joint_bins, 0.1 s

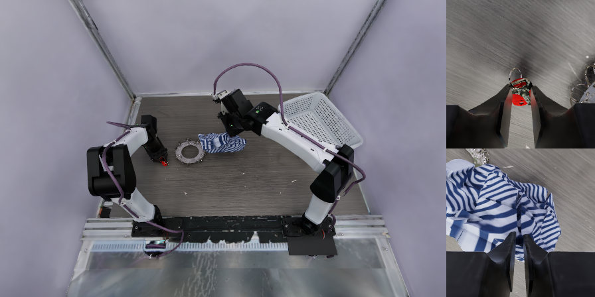R joints 44 104 100 -47 7 7, 338 7 213, 54 37 -76, 57 -82 0, 10. L joints 4 99 61 -42 -6 -29, 303 327 32, 17 11 -98, 56 -83 0, 22. Camera -113 15 856, 49 2 -87, 0 -100 -3

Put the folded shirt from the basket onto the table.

128 128 128 128 128 128 0 128 128 128 128 128 128 0
